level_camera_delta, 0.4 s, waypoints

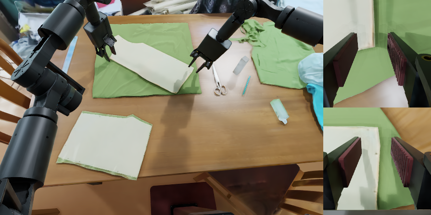R 185 712 568, -24 96 14, 82 28 -50, 37. L -217 709 622, 4 99 14, -54 14 -83, 38. Camera 755, 3 90 44, 100 -4 0

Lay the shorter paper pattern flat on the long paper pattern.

R502479499500500500502 L498479500500500500502
